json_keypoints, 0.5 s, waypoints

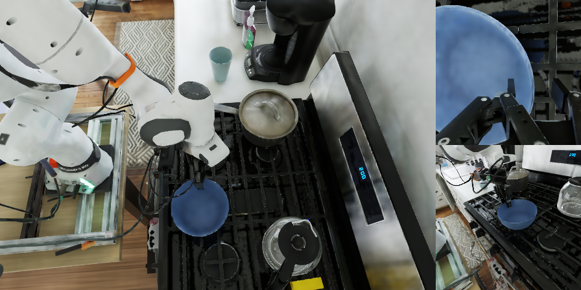R 372 -111 90, -2 -25 -97, 9 96 -25, 45. Camera 395 -406 905, 5 45 -89, 100 -9 0
{"arm": {"points": [374.5, -80.9, 206.4, 369.2, -142.1, 98.4, 375.2, -79.5, 82.1]}}

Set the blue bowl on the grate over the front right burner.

{"arm": {"points": [376.4, -84.1, 202.2, 370.6, -144.8, 93.9, 376.9, -82.3, 77.9]}}
